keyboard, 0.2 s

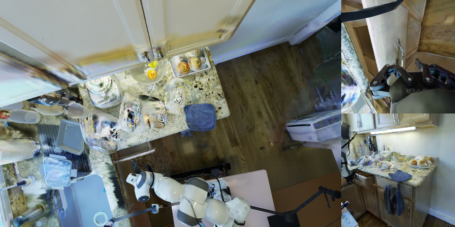R -259 1542 -235, -28 80 53, 25 59 -77, 60. Camera 1424, 0 100 9, 100 0 0

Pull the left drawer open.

> d9 r29 s5 k3 l1
